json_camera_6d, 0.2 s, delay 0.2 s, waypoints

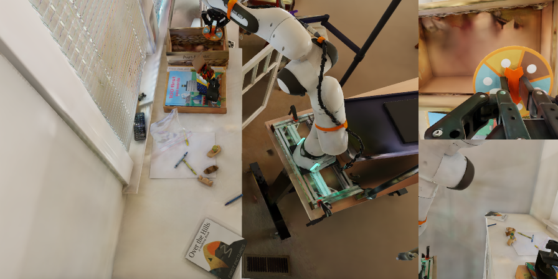R 18 -518 1265, -15 41 90, 99 12 11, 19. Camera 1080, 0 -46 -89
{"arm": {"position": [0.018, -0.518, 1.265], "rotation": [0.064, -0.903, 0.425, 0.986, 0.123, 0.113], "gripper": 0.019}}

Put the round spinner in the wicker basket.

{"arm": {"position": [0.010, -0.531, 1.276], "rotation": [0.072, -0.887, 0.457, 0.983, 0.139, 0.116], "gripper": 0.000}}
